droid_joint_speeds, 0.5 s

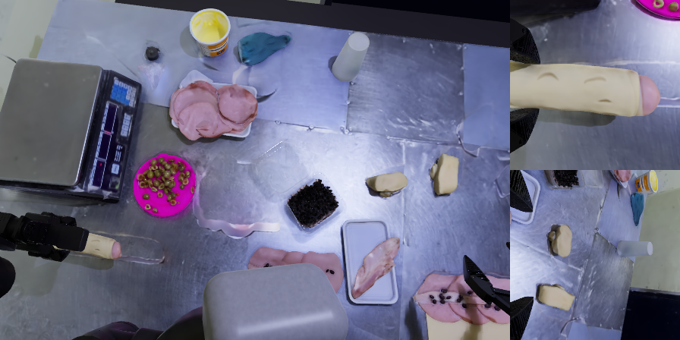R joints 21 -25 -71 -151 4 75 98, 272 -438 240, 75 34 -57, 40 -92 -1, 92. L joints 84 48 73 -135 -11 5 -81, 167 497 70, -2 -1 -100, -100 1 2, 49. Camera 154 20 991, 28 4 -96, 14 -99 0

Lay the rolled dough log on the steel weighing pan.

[0.00, 0.00, 0.00, 0.00, 0.00, 0.00, 0.00, 0.00, -0.10, 0.00, 0.55, -0.07, 0.35, 0.11, -0.48, 0.51]
